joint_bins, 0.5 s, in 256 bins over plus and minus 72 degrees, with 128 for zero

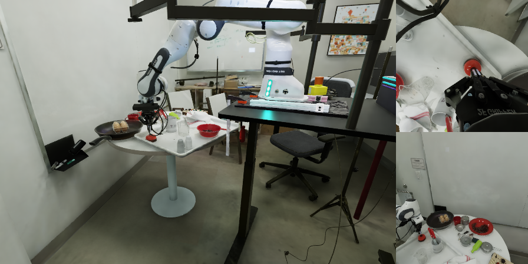R joints 30 79 -15 -70 26 144 63, 651 216 83, -2 0 -100, 84 55 -2, 0. Camera -173 1008 473, 49 -80 -35, -86 -52 -1

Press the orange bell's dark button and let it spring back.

130 116 127 115 128 128 124 131
